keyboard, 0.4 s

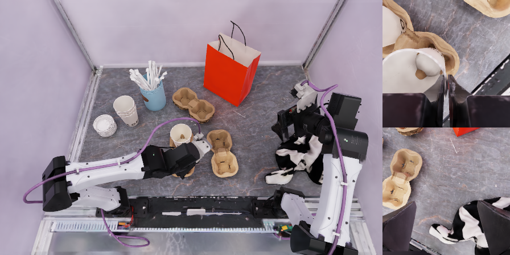R 282 650 387, -40 56 72, 87 -1 49, 85. L -40 827 306, 40 81 43, 62 11 -78, 5. Camera 953, -3 87 49, 100 3 0

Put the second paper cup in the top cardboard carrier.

L> f7 x3
